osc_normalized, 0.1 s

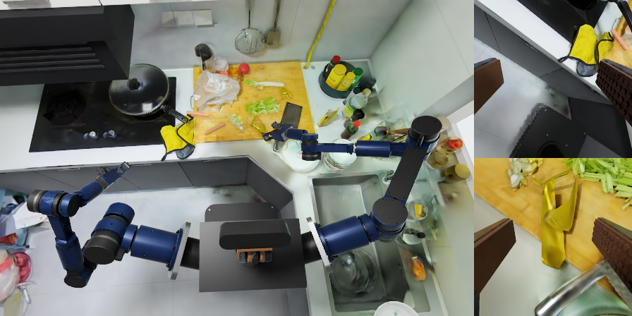R 529 -144 114, 49 38 -79, 61 -79 1, 66. L 272 490 314, 55 0 -83, 50 -80 33, 75. Camera -41 45 1274, 34 -2 -94, -4 -100 1

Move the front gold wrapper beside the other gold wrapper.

[0.001, 0.000, 0.002, 0.000, 0.000, 0.000, -0.74, 0.000, 0.000, 0.000, 0.000, 0.000, 0.000, -1.00]
